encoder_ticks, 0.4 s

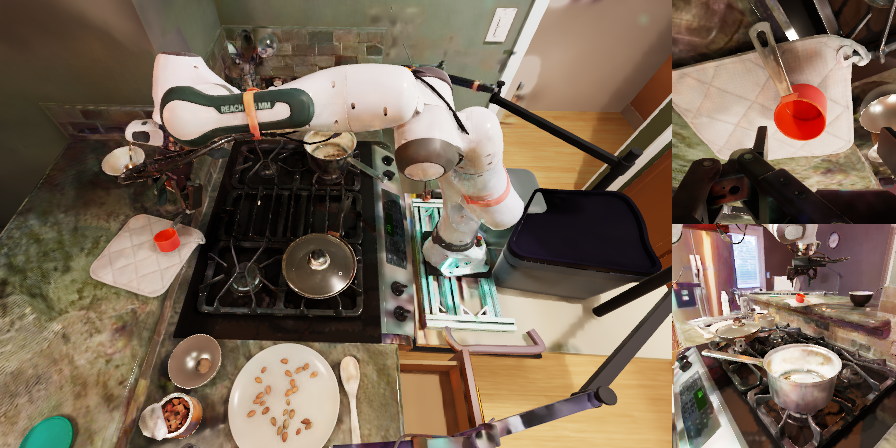R joints 35 27 -40 -79 45 112 -75, 743 147 273, 25 40 -88, -87 49 -3, 80. Camera 335 584 878, 3 -57 -82, -100 -6 0
2443,2357,1594,1153,2556,3326,1199,80

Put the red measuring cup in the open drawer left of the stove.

2393,2406,1616,1231,2585,3272,1187,80
